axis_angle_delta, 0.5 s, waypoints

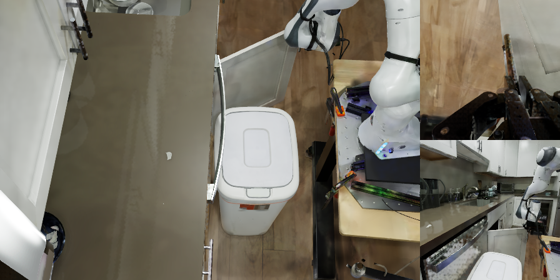R 232 -491 -232, 10 -38 -92, 96 27 -1, 12. Camera 525 849 1403, 3 -45 -89, -100 -8 1

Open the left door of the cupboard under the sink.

position: -0.3 0.9 0.1; rotation: 0.32 -0.02 -0.95 3.7; gripper: 0.0
